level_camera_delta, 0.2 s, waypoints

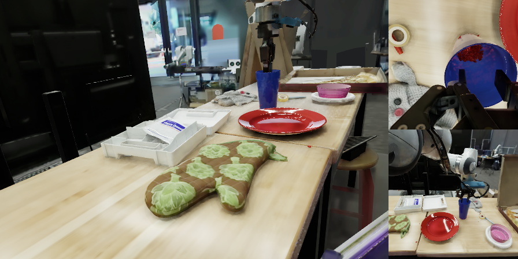R 263 118 943, 0 100 -1, -47 -1 -88, 42. Camera 270, -3 32 95, 100 9 0

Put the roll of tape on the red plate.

R502466502500500499499
